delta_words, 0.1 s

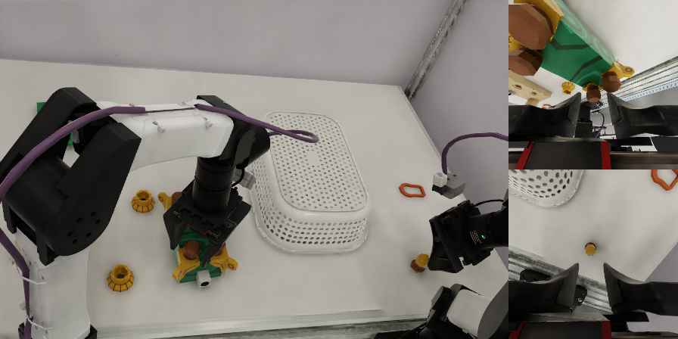R 486 658 477, -26 87 42, 83 -2 55, 53. L 20 645 426, 1 100 -2, 88 -1 -48, 56. Camera 731, 14 71 69, 98 -19 0

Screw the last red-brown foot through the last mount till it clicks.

R right 0 open 1 L left 2 up 1 away 4 tipaway 1 ccw 2 tipleft 1 open 1
